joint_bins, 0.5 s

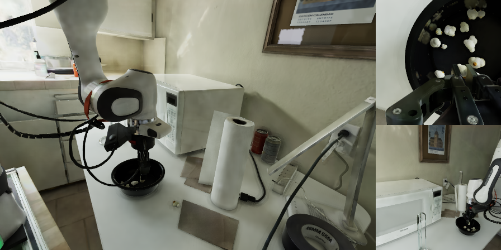R joints -28 6 14 -160 -10 168 25, 367 -75 54, 1 0 -100, 50 86 1, 13. Camera 55 -513 453, 72 60 -36, 66 -75 8

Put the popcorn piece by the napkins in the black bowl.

139 138 117 132 124 135 137 0
